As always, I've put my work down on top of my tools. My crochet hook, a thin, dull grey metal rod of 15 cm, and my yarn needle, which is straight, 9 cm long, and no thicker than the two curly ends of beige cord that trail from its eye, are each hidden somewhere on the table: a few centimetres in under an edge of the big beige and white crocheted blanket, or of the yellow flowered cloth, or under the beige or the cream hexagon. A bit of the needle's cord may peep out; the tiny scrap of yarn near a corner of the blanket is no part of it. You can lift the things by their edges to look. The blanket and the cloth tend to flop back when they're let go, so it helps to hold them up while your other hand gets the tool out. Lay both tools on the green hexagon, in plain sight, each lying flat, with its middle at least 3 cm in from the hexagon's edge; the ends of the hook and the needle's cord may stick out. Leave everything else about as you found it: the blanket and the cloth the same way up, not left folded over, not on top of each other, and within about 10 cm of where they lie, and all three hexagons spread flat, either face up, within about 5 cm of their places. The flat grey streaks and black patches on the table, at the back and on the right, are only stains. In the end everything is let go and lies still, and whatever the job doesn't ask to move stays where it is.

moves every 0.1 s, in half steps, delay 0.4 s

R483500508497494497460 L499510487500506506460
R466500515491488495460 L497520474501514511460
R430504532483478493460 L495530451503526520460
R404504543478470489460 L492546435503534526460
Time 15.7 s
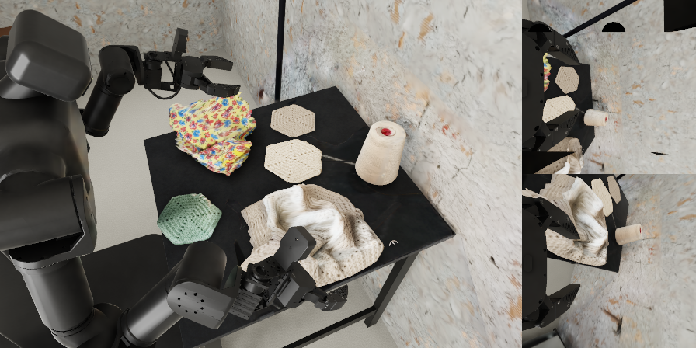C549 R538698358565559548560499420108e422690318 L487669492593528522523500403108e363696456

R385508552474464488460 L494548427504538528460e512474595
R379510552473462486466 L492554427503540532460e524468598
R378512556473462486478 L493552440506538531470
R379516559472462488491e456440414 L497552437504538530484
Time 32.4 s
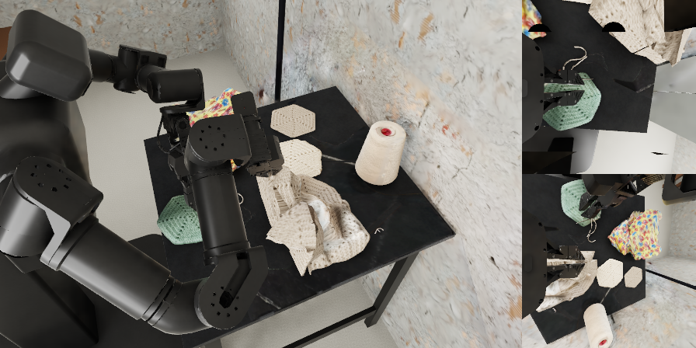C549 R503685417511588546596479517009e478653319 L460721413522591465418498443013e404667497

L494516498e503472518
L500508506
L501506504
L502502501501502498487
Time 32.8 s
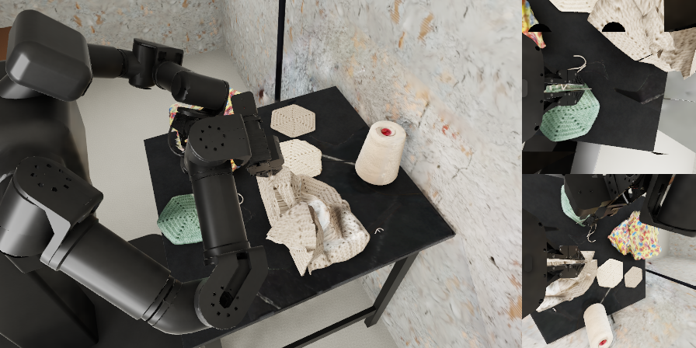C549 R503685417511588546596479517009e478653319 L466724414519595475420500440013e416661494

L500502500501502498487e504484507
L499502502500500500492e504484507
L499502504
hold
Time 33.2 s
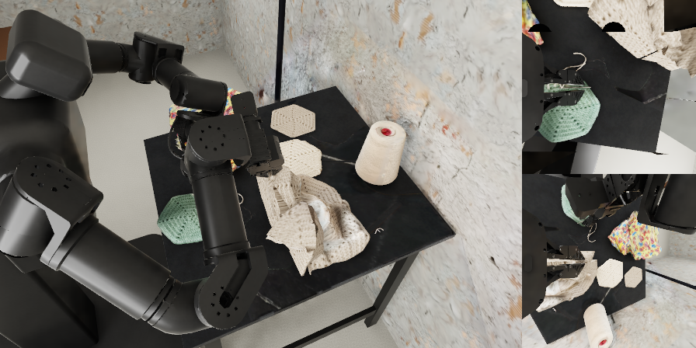C549 R503685417511588546596479517009e478653319 L465726415519595475420500440011e416658496

hold
hold
hold
hold
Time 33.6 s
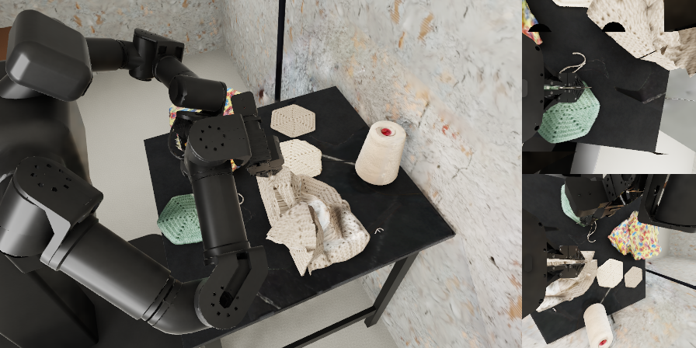C549 R503685417511588546596479517009e478653319 L466726414519595474420500440002e416656497

hold
L487492501
L474484497
L462486489
L454492487e494478521
L458504488e494476521
L470510496
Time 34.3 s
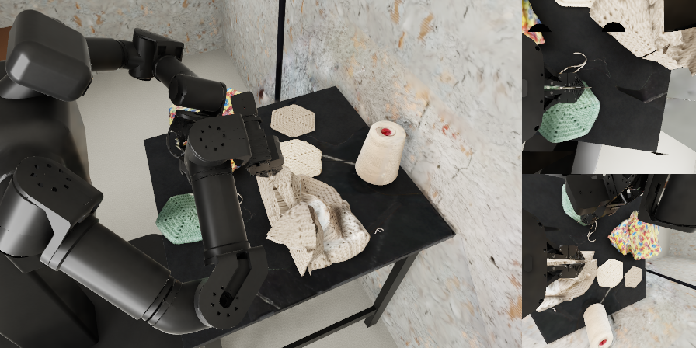C549 R503685417511588546596479517009e478653319 L463725415518595475420500440002e416656498

L487506494
L495500494
L499498496
L499498496
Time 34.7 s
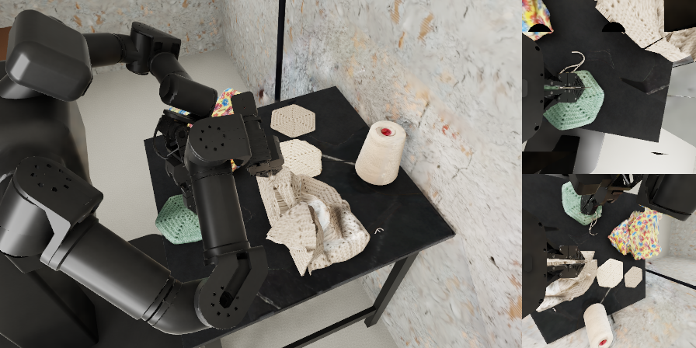C549 R503685417511588546596479517009e478653319 L456725413518595475420500440002e414653500

L499498496
L501498496
hold
hold
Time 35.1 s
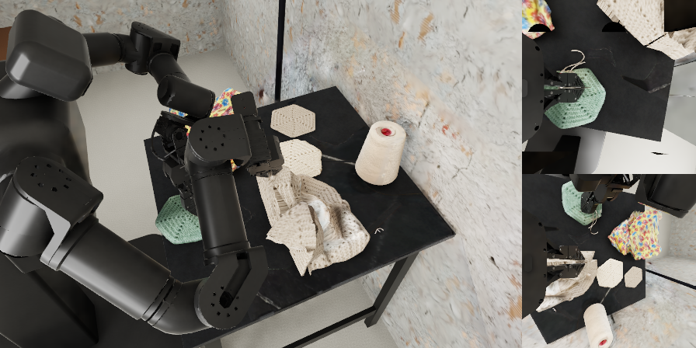C549 R503685417511588546596479517009e478653319 L454726413519595475420500440002e414654501

hold
hold
hold
hold
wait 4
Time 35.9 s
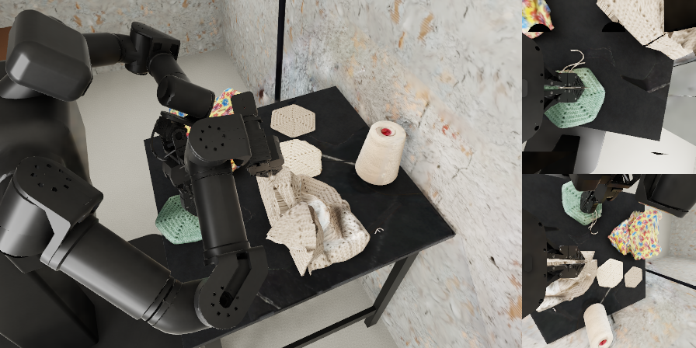C549 R503685417511588546596479517009e478653319 L454725413519595475420500440002e414654501

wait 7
L501500498500500500515
L501500498500500500515
L500500500500500500512
L498500499500500500505
hold
hold
hold
hold
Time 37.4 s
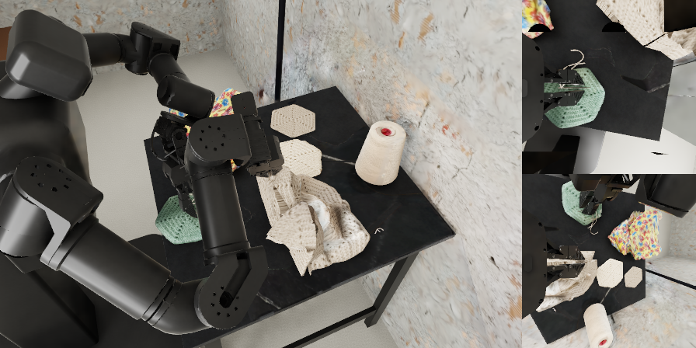C549 R503685417511588546596479517009e478653319 L454725413519595475420500440014e414654501

L499478504
L498456508
L509446528504498493500
L509448542505494489500e488448534
R485518496501500496492 L507470571510484480510e455458547
R467536491502500494492 L508490594517476471510
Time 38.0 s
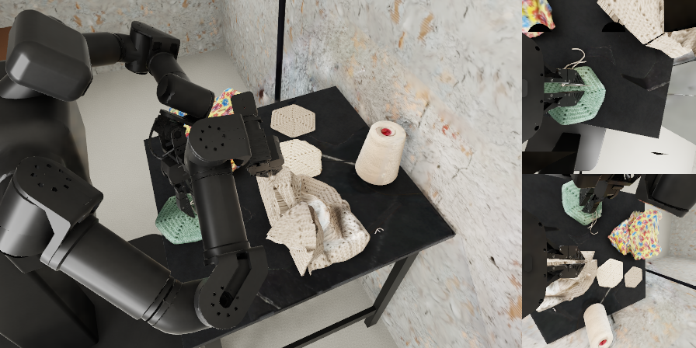C549 R503685417511588546596479517009e478653319 L453723413518595474420499440016e413652502

R447560483502500492492 L495504603519472470508
R438574476503502490492 L492508600517472471500
R434586475501500490492 L489510595516476473500
R437588480501498488492 L492510591514476475500
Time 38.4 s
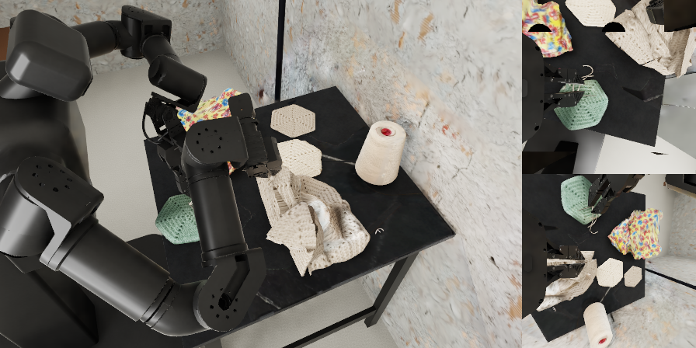C549 R502686417513587547596477516009e476655318 L455715424531593482426511433020e408645509

R448584485505498483492e400564450 L491508566509482482500
R453586484506498481492e385558444 L489508545507488490500
R456590485504500485492 L494504519504494495500
R466584488504500487492 L494504505
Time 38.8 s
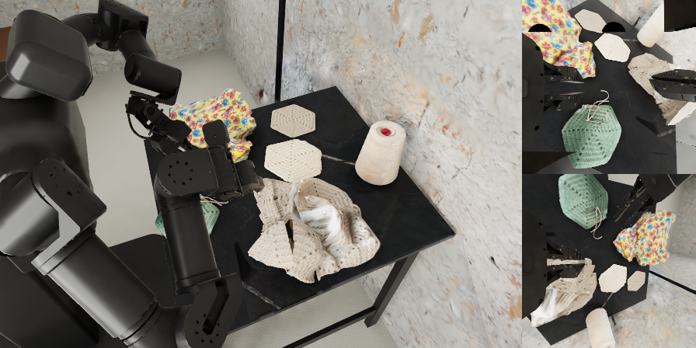C549 R494698414521585549594468514008e467665312 L456715443551586500444533424025e391644516

R482570491504500487494
R488566492501500488500
R493540494
R495518496
